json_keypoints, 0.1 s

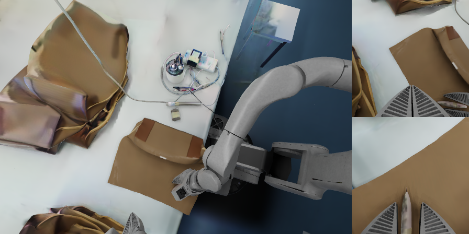R 474 243 31, 27 32 -91, 77 -64 0, 40. L 599 356 244, 27 -26 -93, -51 -85 9, 0. Camera 523 123 942, 7 -20 -98, -95 -31 0
{"right": {"points": [441.3, 204.7, 140.0, 450.9, 262.5, 31.1, 496.9, 224.0, 31.2]}, "left": {"points": [565.8, 387.3, 355.4, 593.6, 347.6, 245.1, 603.8, 364.7, 243.4]}}

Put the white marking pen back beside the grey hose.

{"right": {"points": [438.3, 200.7, 160.0, 446.9, 259.2, 51.1, 494.5, 219.2, 51.1]}, "left": {"points": [565.8, 387.3, 355.5, 593.5, 347.6, 245.3, 603.8, 364.6, 243.5]}}
